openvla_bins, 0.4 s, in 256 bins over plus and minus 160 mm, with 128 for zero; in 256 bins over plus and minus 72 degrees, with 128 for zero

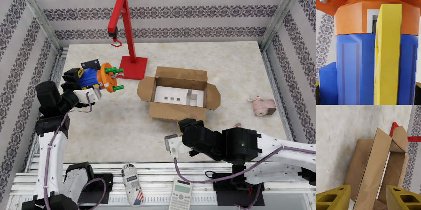R 82 87 758, -45 -19 87, -20 -93 -30, 37. L -268 -85 836, 34 -62 71, 27 79 56, 86. Camera 956, -2 -49 -87

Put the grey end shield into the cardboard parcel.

160 142 142 117 135 126 119 123 127 143 119 129 117 125
